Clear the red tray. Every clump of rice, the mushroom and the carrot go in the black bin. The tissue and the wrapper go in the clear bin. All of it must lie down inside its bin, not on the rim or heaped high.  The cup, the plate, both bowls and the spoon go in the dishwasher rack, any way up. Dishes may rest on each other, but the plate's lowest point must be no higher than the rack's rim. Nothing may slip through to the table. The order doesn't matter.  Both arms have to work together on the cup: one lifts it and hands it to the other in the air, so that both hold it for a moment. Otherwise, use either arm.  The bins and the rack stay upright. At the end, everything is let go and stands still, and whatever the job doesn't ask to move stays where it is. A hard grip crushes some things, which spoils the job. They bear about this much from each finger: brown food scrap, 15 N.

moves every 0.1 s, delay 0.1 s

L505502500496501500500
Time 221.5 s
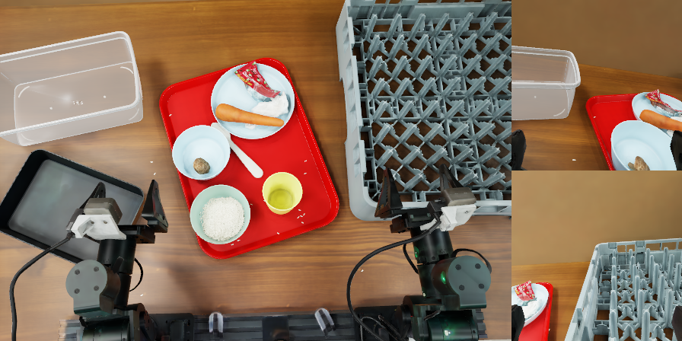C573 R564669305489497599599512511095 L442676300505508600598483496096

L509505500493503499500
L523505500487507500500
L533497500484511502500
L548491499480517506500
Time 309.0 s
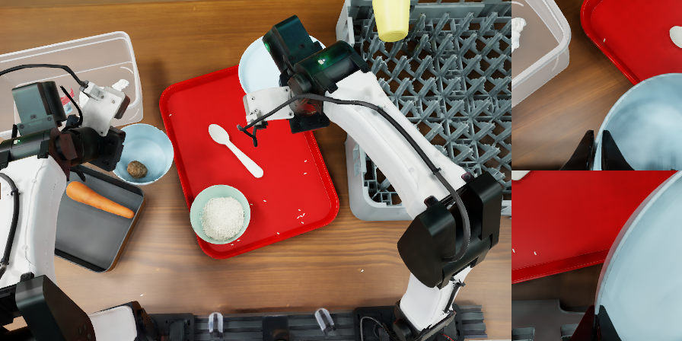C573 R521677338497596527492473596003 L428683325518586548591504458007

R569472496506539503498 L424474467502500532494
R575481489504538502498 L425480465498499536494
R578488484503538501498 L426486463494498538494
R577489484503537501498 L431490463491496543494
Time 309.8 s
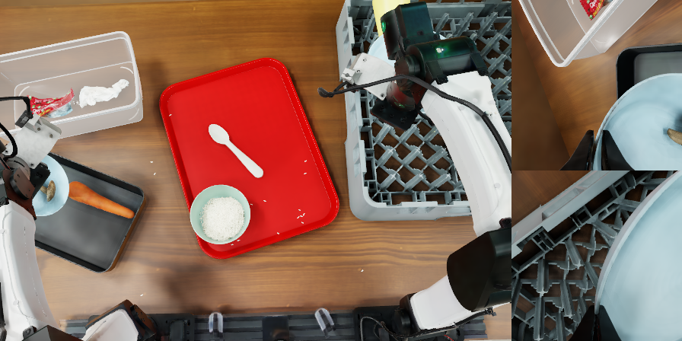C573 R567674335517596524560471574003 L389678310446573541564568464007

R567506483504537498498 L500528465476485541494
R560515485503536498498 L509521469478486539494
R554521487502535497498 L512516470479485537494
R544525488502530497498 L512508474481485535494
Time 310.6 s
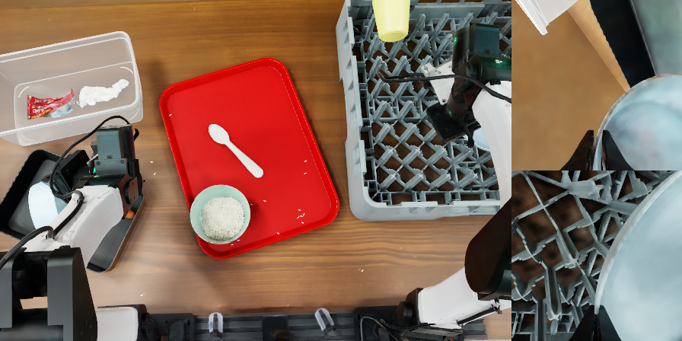C573 R594689331530594514589467530003 L401691307406531512518577439007

R508516487497506499498 L508488500499496520494
R508505493500504499498 L503486499503497514494
R508499498501504499498 L500488496502497510494
R507498497501504499498 L498489495502497507494
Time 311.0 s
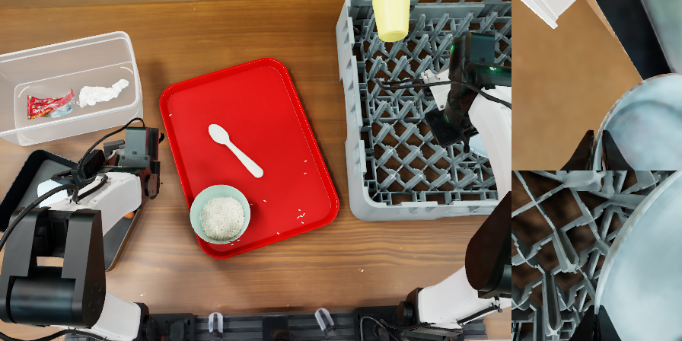C573 R594691330531594513590467529003 L403691308403520510509578438007

R506498497501503499498 L498491496501498506494
R506498497501503499498 L498493496500499505494
R506498497501503499498 L498494495499499505494
R506498497501503499498 L498495492496499504494
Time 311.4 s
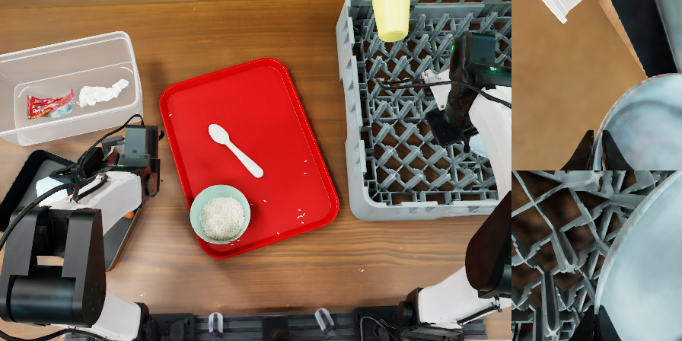C573 R594691331531594513590467528003 L403689310402518511508581442007

R506498497501503499498 L498496490495498504494
R505498496 L498496490496498504494
R504498497 L498495493499498504494
R503499497 L498494495501499504494
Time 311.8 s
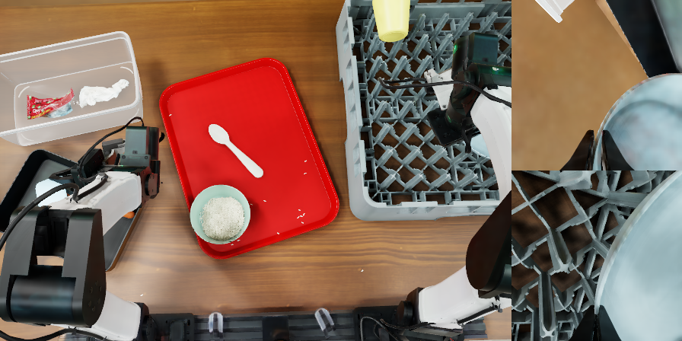C573 R595691330531594513590467527003 L403690308402518510508579439007

R502498497 L498494495500499504494
R502498497 L498495492497499504494
R502498497 L498496490495498504494
R502498497 L498496490496498504494
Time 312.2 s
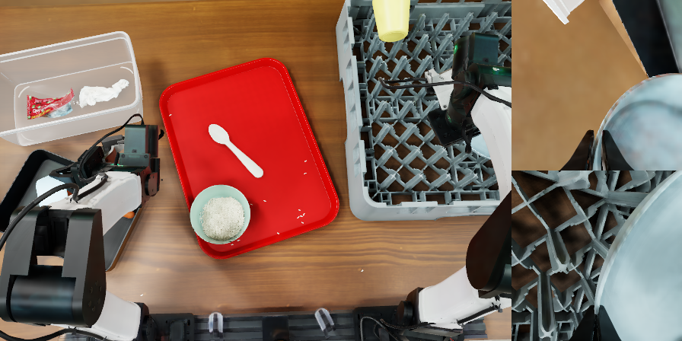C573 R596691330531594513590467526003 L403689309402518510508580441007

R501498497 L498495493499498504494
R501498498 L498494496501499504494
R500498499 L498494495500499504494
R500497499 L498495493497499504494
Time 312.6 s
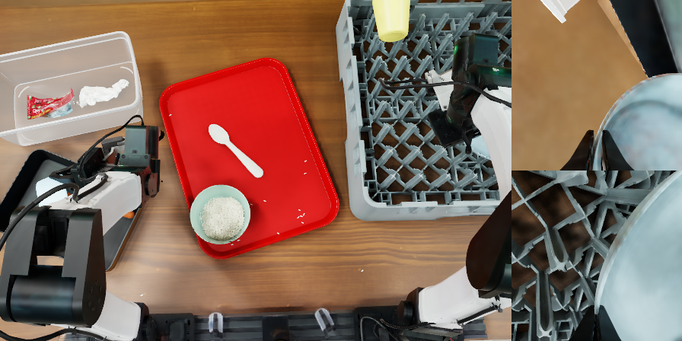C573 R596692330532594512590466526003 L403689309402518510508581441007

R500497499 L498496490496498504494
R500497499 L498496490496498504494
R500497499 L498495492499498504494
R500497499 L498494495500499504494
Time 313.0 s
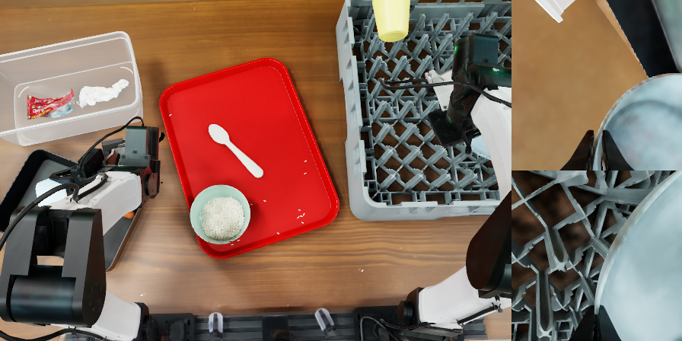C573 R596692330532594512590466526003 L403690308402518510508579439007

R500498499 L498494495500499504494
R500498499 L498495493497499504494
R500498499 L498496490496498504494
R500497499 L498496490497498504494
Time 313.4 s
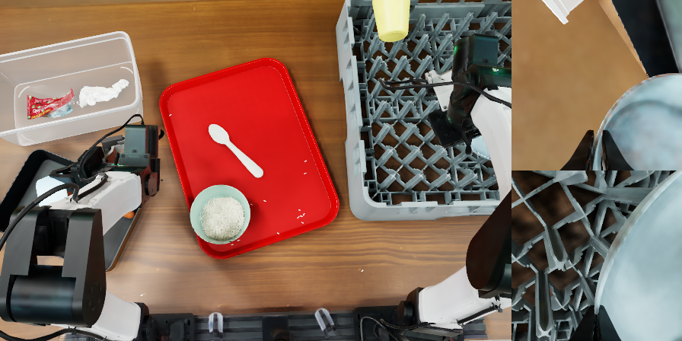C573 R596692330532594512590466526003 L403690309402518510508580440007

R500497500 L498495493499498504494
R499497500 L498494495500499504494
R499497500 L498494495500499504494
R499497500 L498495493497499504494
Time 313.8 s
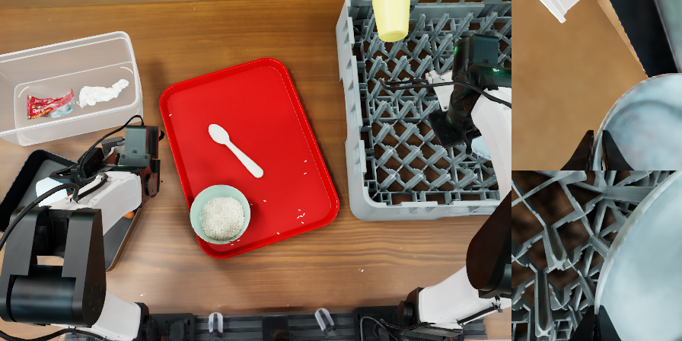C573 R596692330532594512590466526003 L403689309402517511508581442007

R499497500 L498496490496498504494
R499497500 L498496490496498504494
R499497500 L498495493499498504494
R499498500 L498494495500499504494
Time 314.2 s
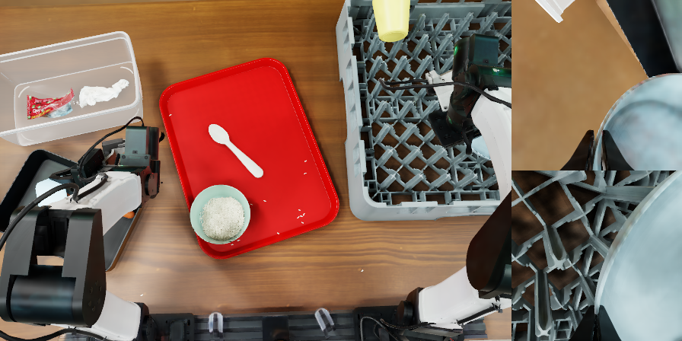C573 R596691330532594512590466526003 L403690308402518510508579439007

L498494495500499504494
L498495493497499504494
L498496491496498504494
L498496491497498504494
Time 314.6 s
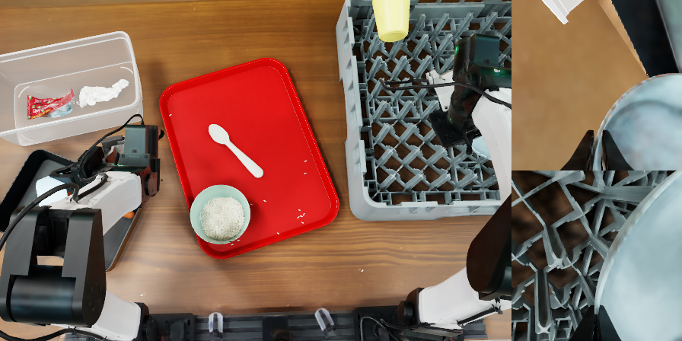C573 R596691330532594512590465526003 L403690309402518510508580440007

L498495493499498504494
L498494495500499504494
L498494495500499504494
L498495493497499504494
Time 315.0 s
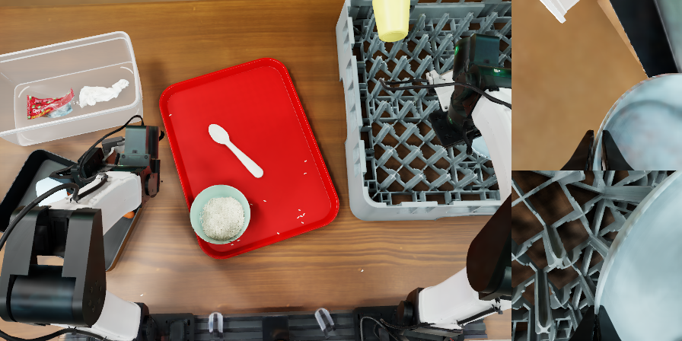C573 R596691330532594512590465526003 L403689310402517511508581442007

L498496490496498504494
L498496490497498504494
L498495493499498504494
L498494495500499504494
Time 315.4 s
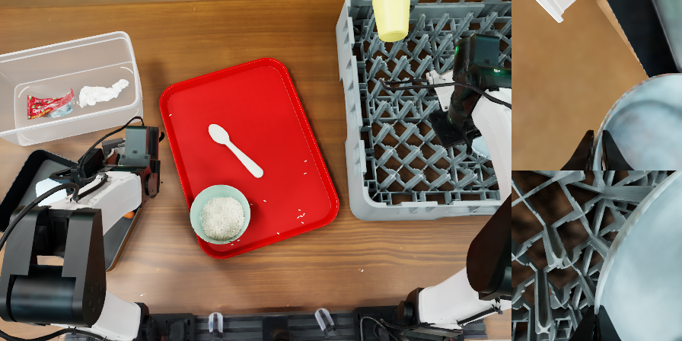C573 R596691330532594512590465526003 L403690308402518510508579439007

L498494494499499504494
L498495492497499504494
L498496490496498504494
L498496490497498504494
